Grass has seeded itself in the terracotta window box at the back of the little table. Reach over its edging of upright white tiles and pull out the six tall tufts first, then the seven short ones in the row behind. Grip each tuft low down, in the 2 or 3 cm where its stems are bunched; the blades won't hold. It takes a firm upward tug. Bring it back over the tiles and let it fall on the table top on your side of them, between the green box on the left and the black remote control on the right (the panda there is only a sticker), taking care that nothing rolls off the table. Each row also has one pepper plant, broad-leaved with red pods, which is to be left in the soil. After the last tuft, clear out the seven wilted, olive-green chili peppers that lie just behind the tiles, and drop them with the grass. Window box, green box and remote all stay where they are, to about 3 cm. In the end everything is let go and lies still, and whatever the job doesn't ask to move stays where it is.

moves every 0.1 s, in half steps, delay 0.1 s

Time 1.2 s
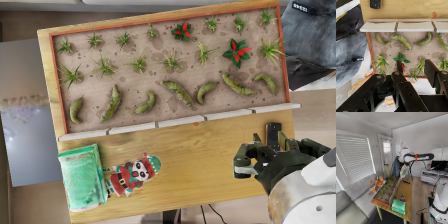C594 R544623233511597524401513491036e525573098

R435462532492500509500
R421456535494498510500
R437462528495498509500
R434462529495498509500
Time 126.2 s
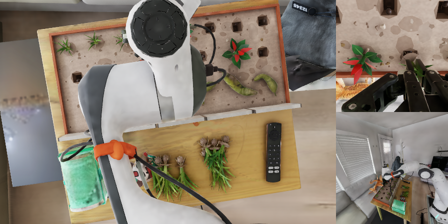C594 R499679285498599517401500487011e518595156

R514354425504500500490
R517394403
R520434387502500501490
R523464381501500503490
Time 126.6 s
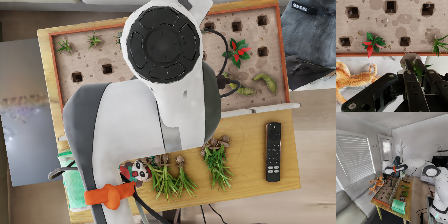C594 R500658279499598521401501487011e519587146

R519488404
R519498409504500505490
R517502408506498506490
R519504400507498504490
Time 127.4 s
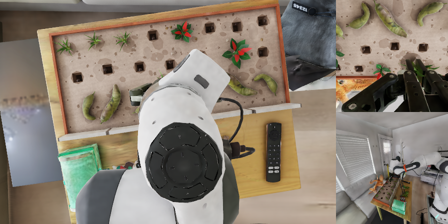C594 R505653254499597523401502488011e522575121

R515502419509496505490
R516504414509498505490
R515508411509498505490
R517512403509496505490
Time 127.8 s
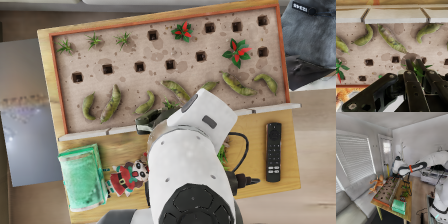C594 R507654243499597525401502488011e523573108

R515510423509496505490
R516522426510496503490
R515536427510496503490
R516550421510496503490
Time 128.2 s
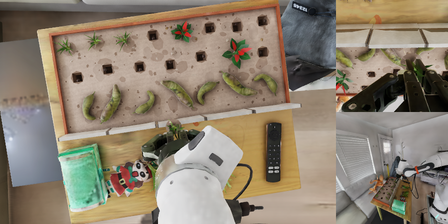C594 R510656231498596528401502488011e524573096

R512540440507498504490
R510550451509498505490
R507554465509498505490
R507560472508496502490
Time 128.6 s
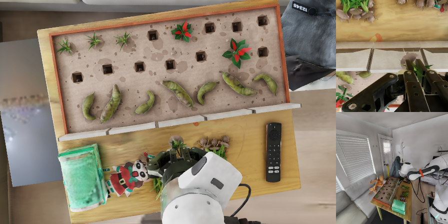C594 R511663223498595530401501488011e525574088

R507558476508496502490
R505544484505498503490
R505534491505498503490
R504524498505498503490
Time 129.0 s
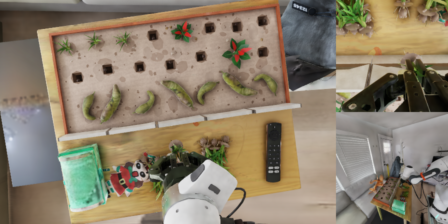C594 R512672219497595531401501488011e525574086

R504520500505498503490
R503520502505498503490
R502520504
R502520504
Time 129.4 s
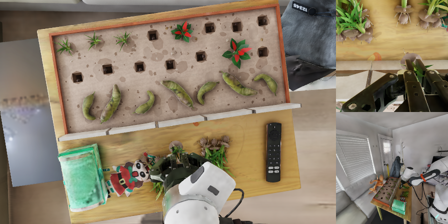C594 R512675218497595532401501488011e525574086

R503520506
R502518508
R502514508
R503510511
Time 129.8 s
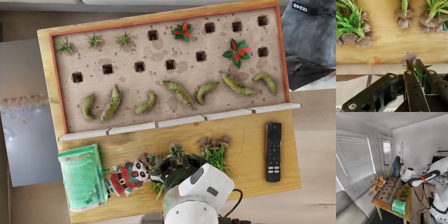C594 R512678217497594533401501488011e525574086

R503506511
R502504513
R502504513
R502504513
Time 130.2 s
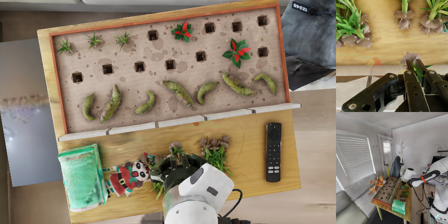C594 R512678217497594533401501488011e525574086

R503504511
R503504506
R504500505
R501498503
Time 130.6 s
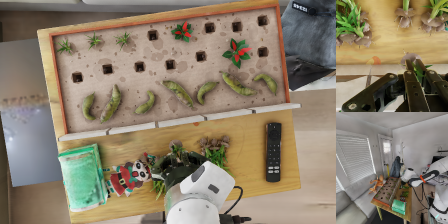C594 R512679218496594534401500487011e525574087

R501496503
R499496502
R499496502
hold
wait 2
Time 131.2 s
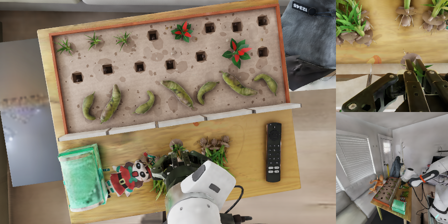C594 R512679219496594534401500487011e525574088

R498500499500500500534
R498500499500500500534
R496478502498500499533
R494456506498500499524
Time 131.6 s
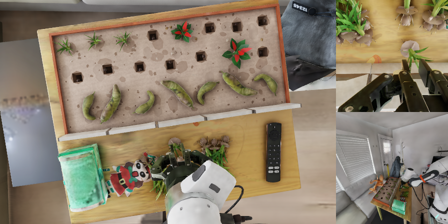C594 R512678219496594534401500487026e525574088

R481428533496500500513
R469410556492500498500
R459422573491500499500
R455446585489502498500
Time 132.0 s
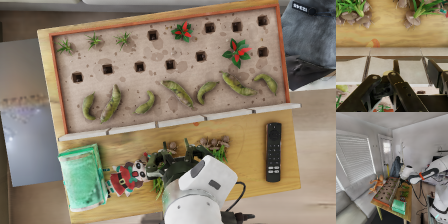C594 R511671223495594534401500486044e524574088

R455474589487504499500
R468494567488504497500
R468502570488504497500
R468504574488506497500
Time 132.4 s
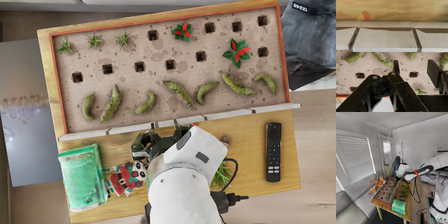C594 R504662235495595532401499484044e523573099

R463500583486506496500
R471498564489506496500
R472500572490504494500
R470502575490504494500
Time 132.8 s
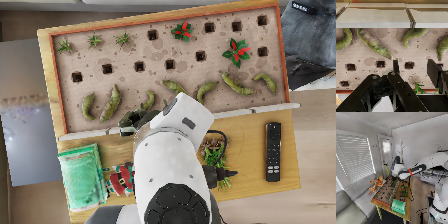C594 R499662244494596528401498485044e522573110

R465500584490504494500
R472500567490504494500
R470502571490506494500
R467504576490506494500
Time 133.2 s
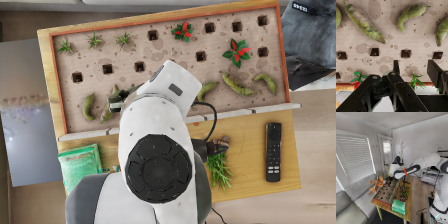C594 R494663255494597525401498484044e520576123

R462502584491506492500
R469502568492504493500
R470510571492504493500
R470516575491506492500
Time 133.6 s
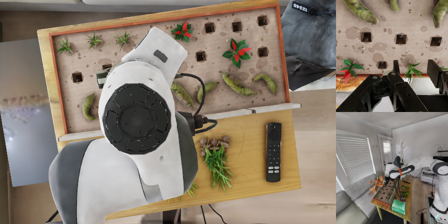C594 R489663265494597522401498484044e519581135

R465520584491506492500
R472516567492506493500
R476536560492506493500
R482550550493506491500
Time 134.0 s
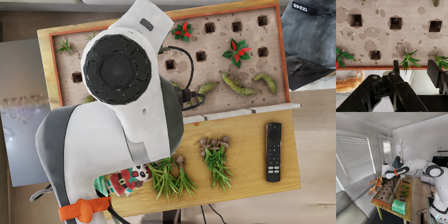C594 R485666275494598519401497484044e517587146

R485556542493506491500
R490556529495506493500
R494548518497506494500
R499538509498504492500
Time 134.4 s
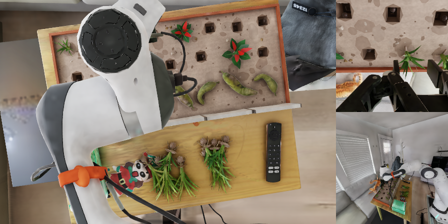C594 R482676280495599516401497485044e515593154

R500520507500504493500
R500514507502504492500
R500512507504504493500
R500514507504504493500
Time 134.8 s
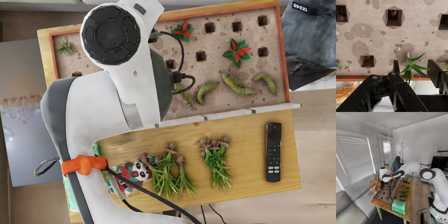C594 R482680280495599514401497485044e515595156

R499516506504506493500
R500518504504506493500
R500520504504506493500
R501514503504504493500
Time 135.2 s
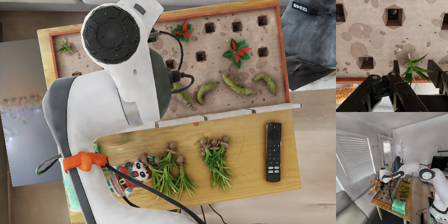C594 R482682281495599514401497485044e515596157

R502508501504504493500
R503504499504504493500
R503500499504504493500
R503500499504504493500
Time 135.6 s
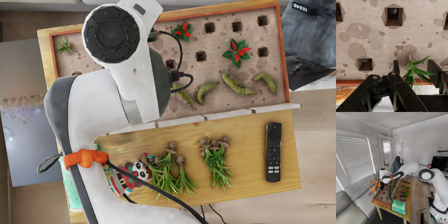C594 R482684281496599514401498485044e515597158

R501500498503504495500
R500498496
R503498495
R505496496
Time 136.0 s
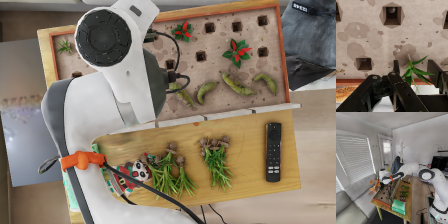C594 R482685282498599515401500486044e514597157

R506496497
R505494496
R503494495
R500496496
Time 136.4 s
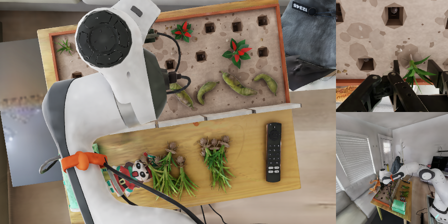C594 R482685282498599516401500487044e514596157

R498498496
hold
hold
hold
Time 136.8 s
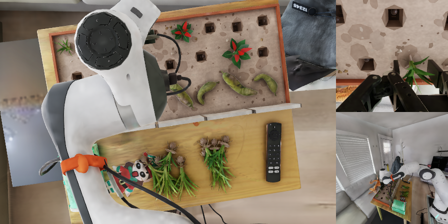C594 R482684281499599516401501487044e514596157

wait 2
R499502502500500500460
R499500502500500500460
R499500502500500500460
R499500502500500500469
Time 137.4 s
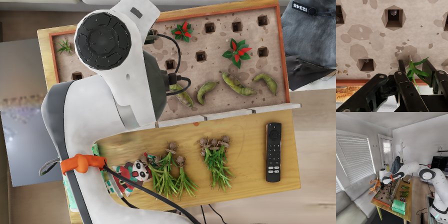C594 R482684281499599516401501487031e514596157

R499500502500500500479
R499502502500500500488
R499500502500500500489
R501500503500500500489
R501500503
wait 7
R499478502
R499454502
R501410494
